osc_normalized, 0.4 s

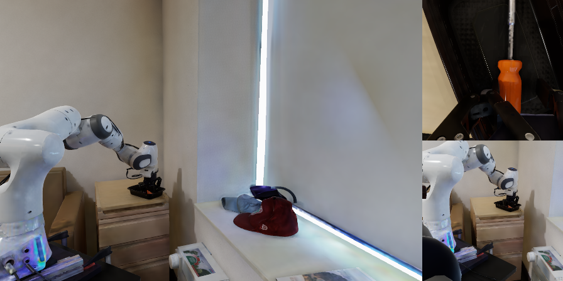R 805 209 12, 25 22 -94, 88 -46 13, 55. Camera -380 -812 525, 88 45 -12, 46 -89 2

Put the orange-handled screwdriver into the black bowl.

[-0.072, -0.055, 0.239, -0.007, 0.002, 0.003, -0.34]
